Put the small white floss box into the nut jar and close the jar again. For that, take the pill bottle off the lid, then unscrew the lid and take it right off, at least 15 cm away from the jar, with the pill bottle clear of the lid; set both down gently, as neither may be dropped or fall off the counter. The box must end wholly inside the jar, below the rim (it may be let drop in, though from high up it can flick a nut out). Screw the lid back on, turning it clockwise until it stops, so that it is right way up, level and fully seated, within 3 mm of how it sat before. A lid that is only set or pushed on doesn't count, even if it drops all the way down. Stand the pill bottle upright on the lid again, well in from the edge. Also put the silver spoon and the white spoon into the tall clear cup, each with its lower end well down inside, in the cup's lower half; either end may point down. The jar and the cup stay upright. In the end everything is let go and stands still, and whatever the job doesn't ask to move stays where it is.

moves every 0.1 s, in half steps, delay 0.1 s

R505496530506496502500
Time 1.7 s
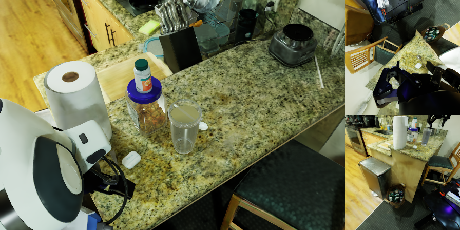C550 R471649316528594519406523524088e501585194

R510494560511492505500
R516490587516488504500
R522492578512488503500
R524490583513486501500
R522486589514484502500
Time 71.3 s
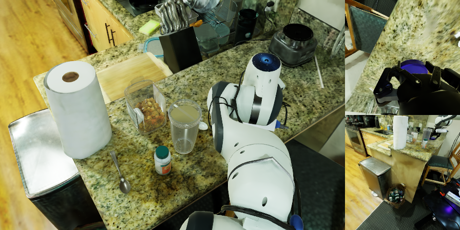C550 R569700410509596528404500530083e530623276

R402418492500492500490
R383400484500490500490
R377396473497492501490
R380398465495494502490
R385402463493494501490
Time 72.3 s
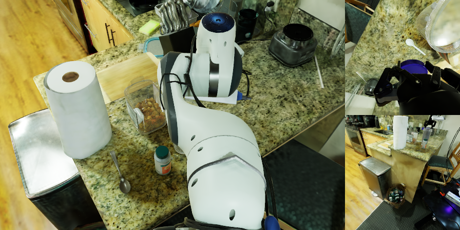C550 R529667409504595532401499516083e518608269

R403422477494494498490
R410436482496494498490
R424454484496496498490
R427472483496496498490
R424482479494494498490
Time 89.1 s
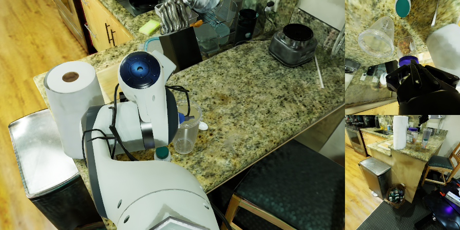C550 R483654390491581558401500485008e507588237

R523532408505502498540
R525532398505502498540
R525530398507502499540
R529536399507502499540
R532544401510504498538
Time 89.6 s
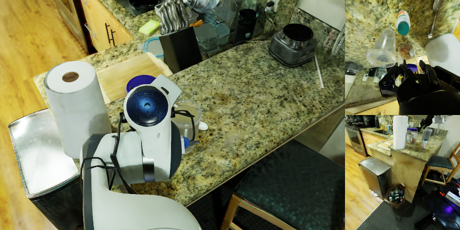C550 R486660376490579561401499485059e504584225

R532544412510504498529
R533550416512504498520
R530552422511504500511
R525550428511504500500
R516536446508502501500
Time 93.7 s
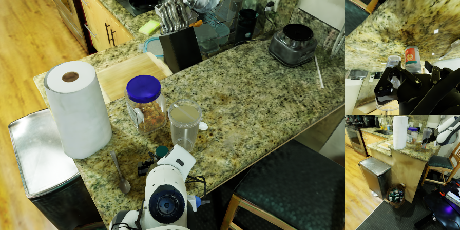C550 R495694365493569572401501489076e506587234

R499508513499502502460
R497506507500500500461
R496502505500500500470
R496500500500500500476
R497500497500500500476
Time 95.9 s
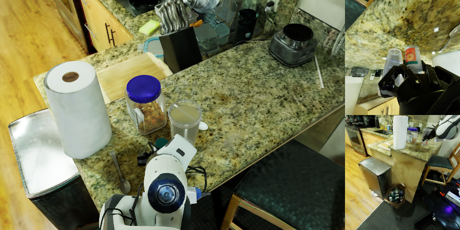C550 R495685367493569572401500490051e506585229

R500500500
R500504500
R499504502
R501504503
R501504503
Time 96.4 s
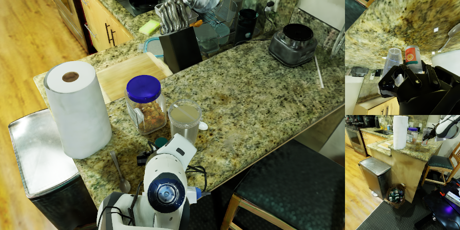C550 R495684366493569572401500490051e506585228

R501504503
R501504503
R499504502
R499504502
R499504502
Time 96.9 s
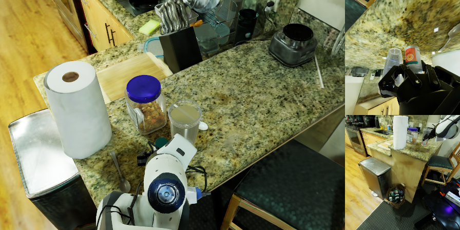C550 R495684366493569572401500490051e506585228

R501502503
hold
R500500504
R500498504
R498498504
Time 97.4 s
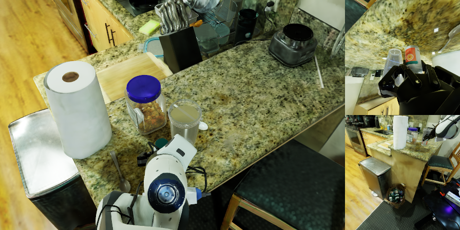C550 R495685366493570572400501490051e506585228

R498498504
R482458518500498500490
R463418532500494500490
R449384544500492500490
R445364544497494501490
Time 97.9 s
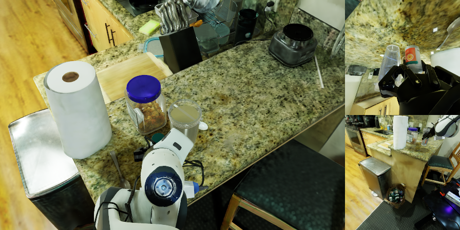C550 R491680370491569572401501487051e505585228

R445358540497494501490
R443360537497494501490
R451376549
R460394561
R477428577
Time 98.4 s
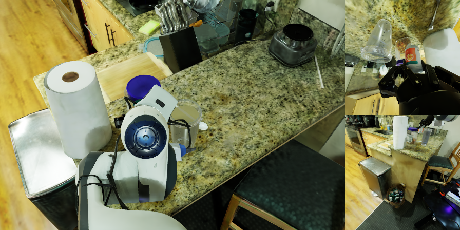C550 R480654379486568572402500481051e505584225

R490458591496506498490
R500482600496508500490
R503496607496508500490
R505500613496508500490
R505498614496508500490
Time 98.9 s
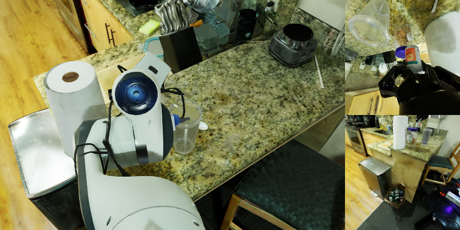C550 R478645395487569572402501482051e505587236

R504500588498508499490
R506502585498508499490
R507506577498508499490
R507506572496506498490
R507506561496506498490
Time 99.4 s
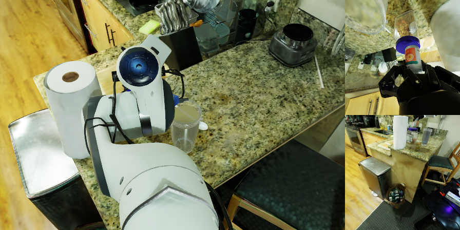C550 R478644409487569572401499483051e506593249

R505516552497506497490
R503522540499506497490
R502526531499506497490
R501526524497506497490
R499524517499506497490
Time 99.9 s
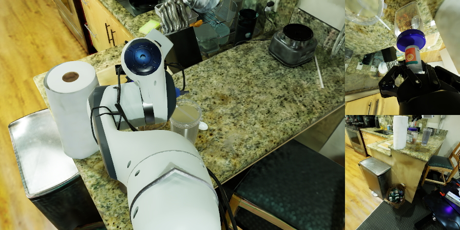C550 R479647416487569571401499483051e507597255

R500522511500506496490
R501524507500506496490
R500522504500504496490
R500518504
R500512504
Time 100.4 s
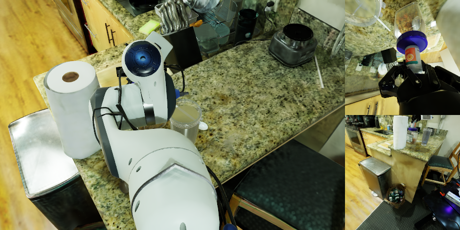C550 R479650417487570570401499483051e507598257

R500508504
R500506504503504497490
R500506504503504497490
R500506504503504497490
R501506503
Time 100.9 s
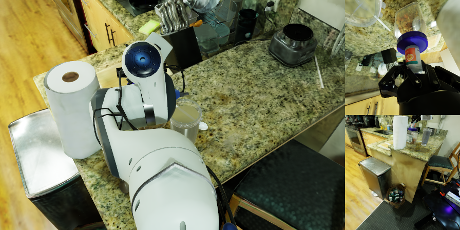C550 R479651417488570571401500483051e507598258

R499504502
hold
hold
hold
hold
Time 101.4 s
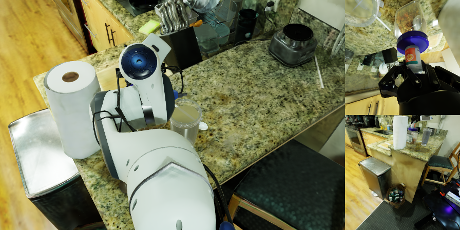C550 R479651418489569571401501485051e506599258

hold
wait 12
R501502498498500499525
R501502498498500499525
R501502498498500499525
R501500498500500500516
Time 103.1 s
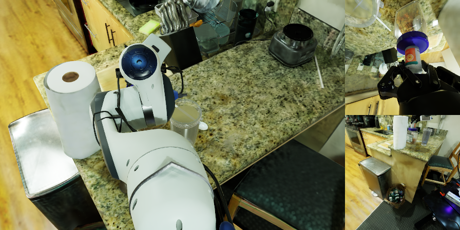C550 R479651418489569571401501485064e506599258

R501498498500500500507
hold
R501496498
R501496498
R501496498
R501496498
R501496498
hold
R504468469
R506440438
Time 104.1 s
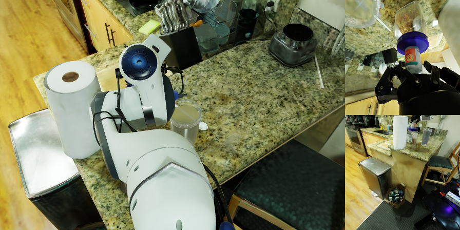C550 R479651417490569571401501485076e506598257

R501448408499494502500
R495470387499490502500
R493496397497488501500
R488530404500486500500
R487552412502482501500
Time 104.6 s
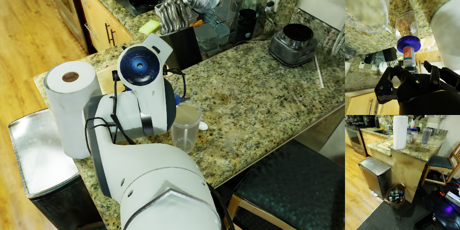C550 R479643405487568572402500482076e507591246

R484566413502480501500
R490554431502484501500
R490550431503486499481
R489548428504484500481
R485552422506482500484
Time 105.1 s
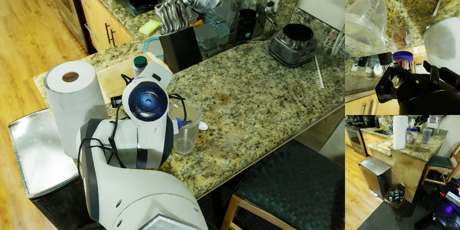C550 R476654392480568570404499473067e506588237

R488540434504486500494
R491542433505486498500
R489542433505486498500
R488548426507484499500
R490538440507486499500
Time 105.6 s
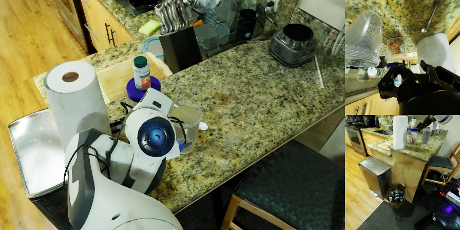C550 R473664380472567569407498464056e503586231

R487538438507484499500
R483540437507484499500
R479546431506482500500
R481536442506484500500
R479536441506484500500
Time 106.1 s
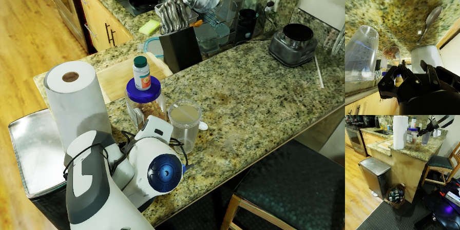C550 R472674368467566568410499457056e502585226

R476536438506482500500
R472540432506480502500
R474532444506482502500
R476526449505484504500
R479518457507484505500
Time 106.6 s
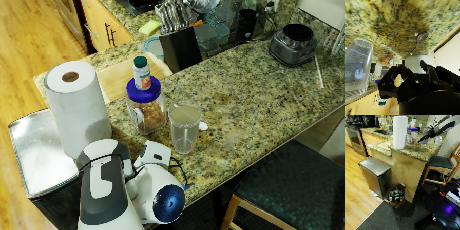C550 R469684357462565565414500449056e501584222

R479514461507486505500
R481510468507488505500
R482506475507490505500
R482500480507490505500
R483498484507492505500
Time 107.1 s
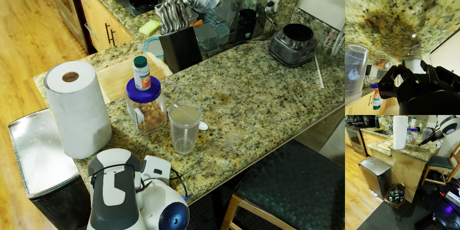C550 R468690350458565563417500444056e501584220

R484496487507492505500
R484496487507494505500
R484496487507494505500
R484494491507494505500
R484490496507494505500
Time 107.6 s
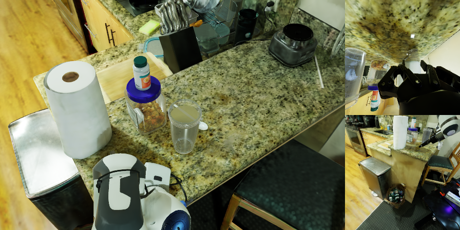C550 R467692347456565562418500442056e501584219

R487486501507496505500
R488484504507496505500
R487482505507496505500
R487482505507496505500
R490484504506498502500
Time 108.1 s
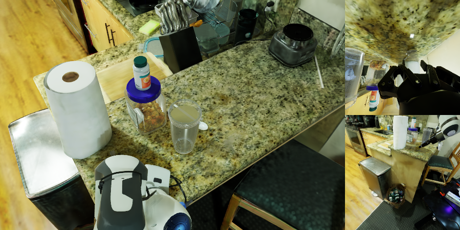C550 R466692346455564562419500441056e501584219

R494490504
R495494502
R497498501
hold
hold
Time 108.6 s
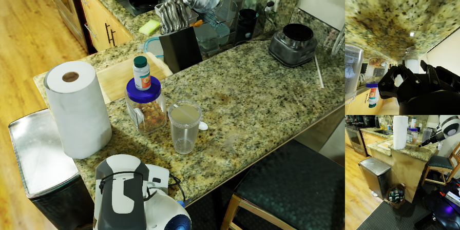C550 R465691346454562563420501440056e501584218

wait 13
R498524506
R499548508498496499500
R497562512
R498568516
R499560519
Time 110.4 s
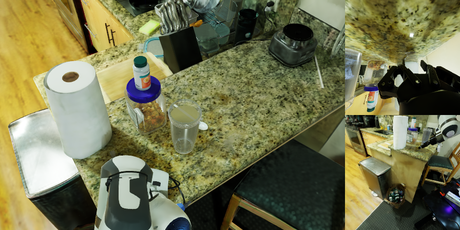C550 R465696346453563563420501440056e501584221

R502550520
R503532519
R502516516
R503504514
R502498512
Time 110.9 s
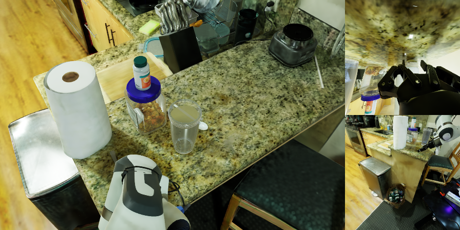C550 R465704347453563562421501439056e502585229

R502498510503500503460
R501500507501498503460
R502502505501498503460
R499504502500500500466
R498502499500498500475
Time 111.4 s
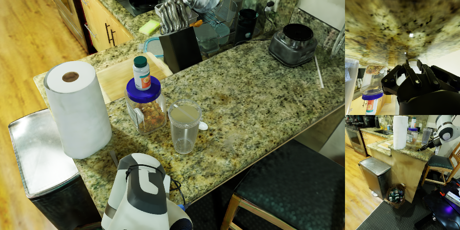C550 R465703348452562562421500439034e502585229

R497502497498500499475
R497502497498500499475
R497502497
R497502497
R499502497
R502502496
R502474494
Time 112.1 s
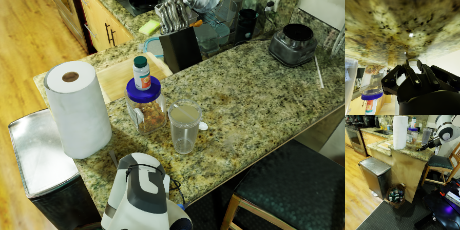C550 R465703348452562562421500439033e502585229

R503446493
R504414491
R506388490
R506404485
R507434479
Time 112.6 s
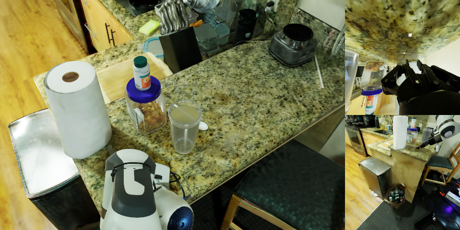C550 R464692350451562561422500438033e502585224

R507468473
R506488474
R507494479
R504492484
R502490490
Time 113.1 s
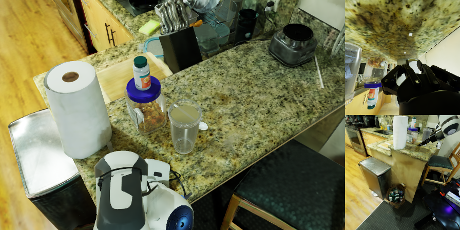C550 R465690348452562562421500439033e501584218

R502490494
R503494499
hold
R503502503
R500502504
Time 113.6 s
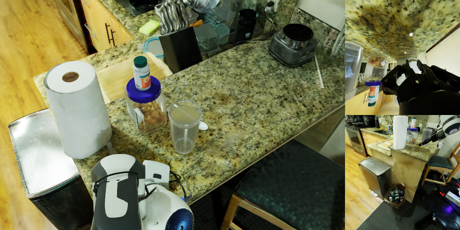C550 R465688347452562562421500439033e500583216

R498504504
R497504503
R497504503
R497504503
R498504504
R498504504
R498502504
R498502504
R498500504
R498498504
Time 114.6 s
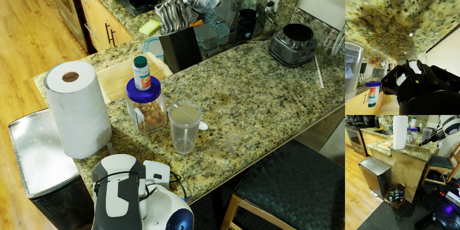C550 R465689346452562562421500439033e501583216

R498498504
R498498504
R498498504
R512472514500488489490
R523448523499476476490
R531424530498470469490
R535410530499468467490
R539406525497468466490
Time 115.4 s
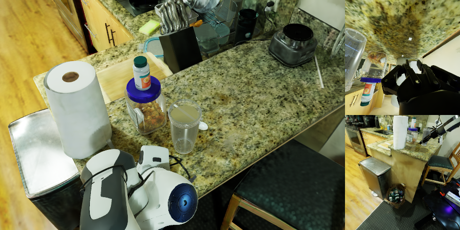C550 R469681352454570555432512428033e501583216

R542406519495468465490
R542408518495468465490
R542410519495468465490
R541410521493468465490
R540410523493468465490
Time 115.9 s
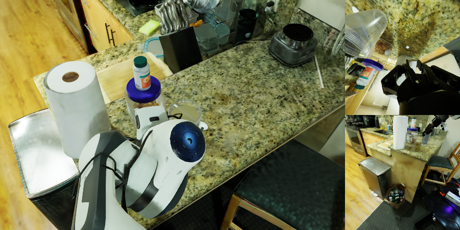C550 R476667357460580545452524415033e502583214

R539410527494468463490
R537412531494466463490
R535414536491466464490
R536416539491466464490
R536420543493464465490
